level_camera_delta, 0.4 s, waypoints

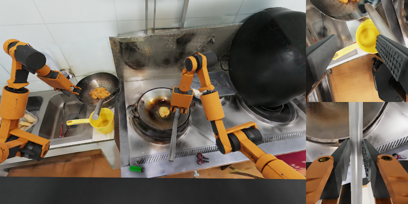R 143 630 405, 1 100 -1, 98 -1 -19, 17. L -367 561 473, 6 96 28, 98 -1 -20, 54. Base. Camera 858, 3 79 62, 100 -4 0

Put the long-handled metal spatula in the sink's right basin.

R456499518504539500483 L605496499502513499502 B500500500
